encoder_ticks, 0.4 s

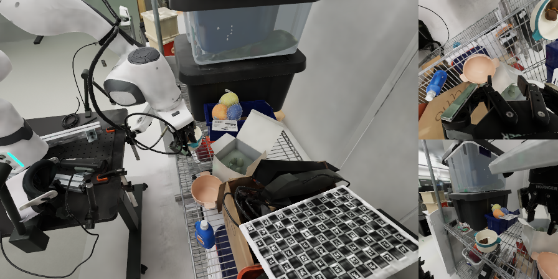R joints -27 21 12 -121 5 155 4, 622 -153 210, 25 4 -97, 40 90 15, 52. Camera 613 -675 776, 9 69 -72, 99 -13 0
1745,2284,2180,671,2104,3815,2091,52

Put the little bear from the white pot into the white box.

1865,2302,2139,709,2018,3726,2297,52
